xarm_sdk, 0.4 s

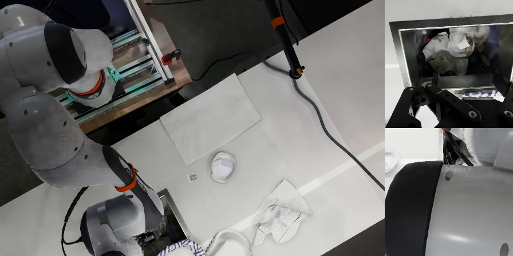R 507 -64 79, 0 -1 -100, 1 100 -1, 87. Camera 420 163 1265, -12 5 -99, 44 90 0
arm.set_servo_cartesian([507.1, -64.5, 79.0, -179.6, -0.2, 179.6])
arm.set_gripper_position(848)

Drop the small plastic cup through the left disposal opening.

arm.set_servo_cartesian([506.4, -61.8, 121.7, -180.2, 0.1, 179.4])
arm.set_gripper_position(849)
